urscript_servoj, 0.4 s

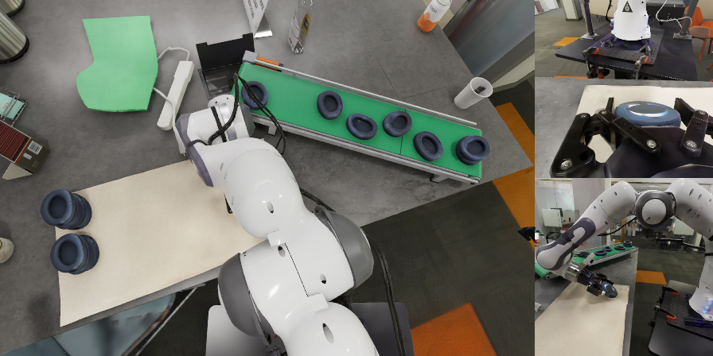R joints 26 60 -8 -70 4 63 -5, 425 152 45, -86 -32 -39, -34 94 -1, 88. Camera 291 202 818, 32 -9 -94, -1 -100 9
servoj([0.4467, 1.0492, -0.1452, -1.2144, 0.0782, 1.1000, -0.0821])
rq_move(1)

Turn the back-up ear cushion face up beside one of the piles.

servoj([0.4483, 1.0640, -0.1433, -1.1994, 0.0850, 1.0959, -0.0758])
rq_move(0)
